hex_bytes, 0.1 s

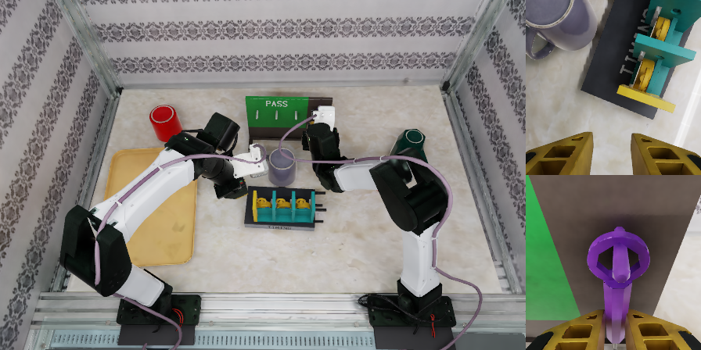R 131 852 673, 3 32 95, 100 1 -3, 12. L -82 802 455, 35 92 20, 28 10 -95, 24. Camera 963, -3 86 51, 100 3 0

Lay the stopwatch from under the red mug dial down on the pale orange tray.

8058027D1800800800FFF86A8428577AF7F28A9BE3
